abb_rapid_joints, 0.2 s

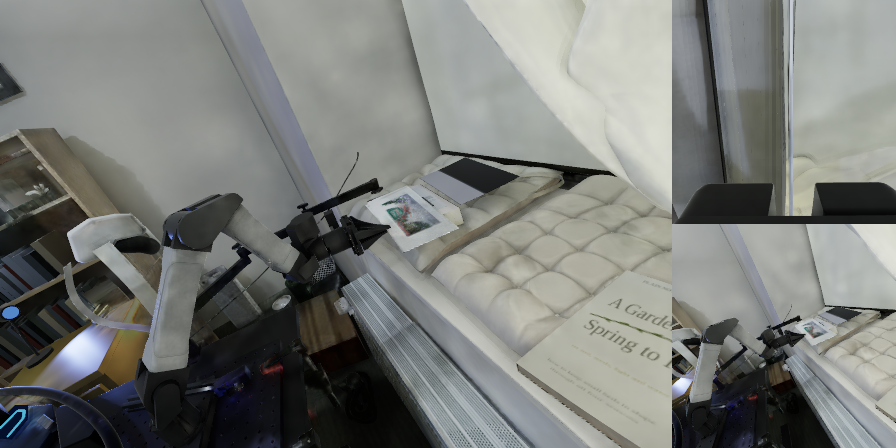R joints 39 134 64 69 39 -89, 494 214 112, 100 -1 -3, 3 1 100, 2. Camera 400 -387 457, -1 91 -42, 90 -17 -39
MoveAbsJ [38.7,134.5,63.7,68.7,39.3,-89.1], vmax, fine, tool0;
g_MoveTo 1.6;

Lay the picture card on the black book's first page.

MoveAbsJ [38.2,135.0,64.7,68.2,38.4,-89.3], vmax, fine, tool0;
g_MoveTo 0.0;
